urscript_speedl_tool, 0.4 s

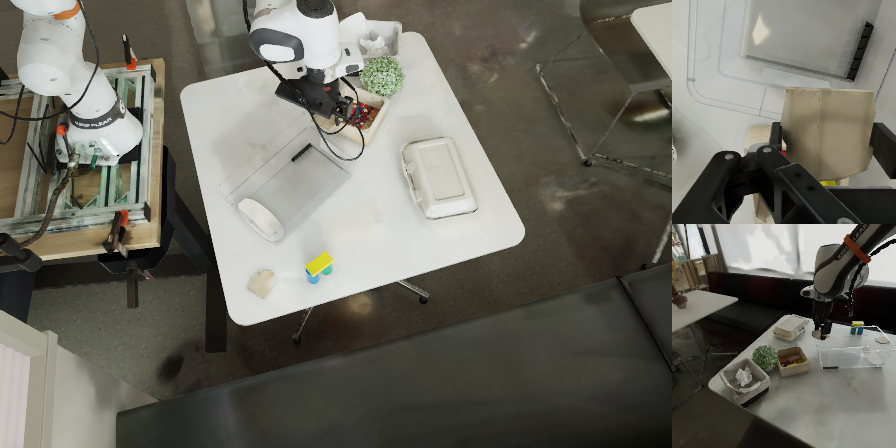R -41 1038 822, 3 100 3, -86 2 51, 66. Camera 1200, -2 89 45, 100 2 0

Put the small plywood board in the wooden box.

speedl(in_tool([-0.120, 0.018, 0.000, 0.01, 0.01, 0.01]), a=5)
rq_move(179)
